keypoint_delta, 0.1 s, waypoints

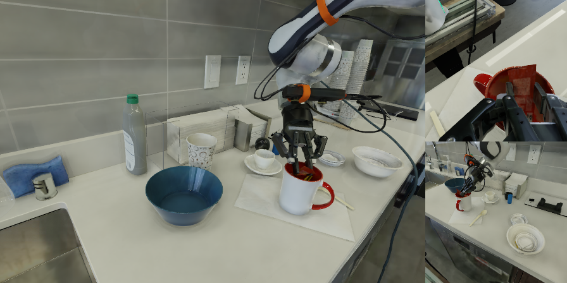R 238 280 463, 2 67 -74, -100 1 -2, 30. Camera 393, 3 43 90, 100 -8 0

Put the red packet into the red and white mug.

R500500501468499498527498499
